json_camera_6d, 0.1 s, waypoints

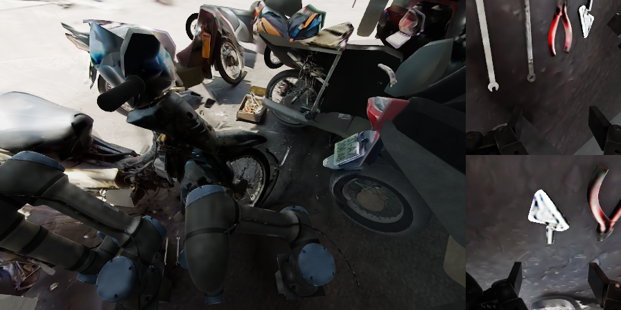R -194 490 1068, -1 18 98, -100 2 -1, 67. L -388 529 972, 64 61 46, 76 -51 -40, 66. Camera 1212, 0 -66 -75
{"right": {"position": [-0.194, 0.490, 1.068], "rotation": [0.019, 0.983, -0.182, -1.000, 0.017, -0.012], "gripper": 0.067}, "left": {"position": [-0.388, 0.529, 0.972], "rotation": [0.014, -0.609, 0.793, 0.764, -0.505, -0.401], "gripper": 0.066}}

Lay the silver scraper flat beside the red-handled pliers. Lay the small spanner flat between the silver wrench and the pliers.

{"done": true}
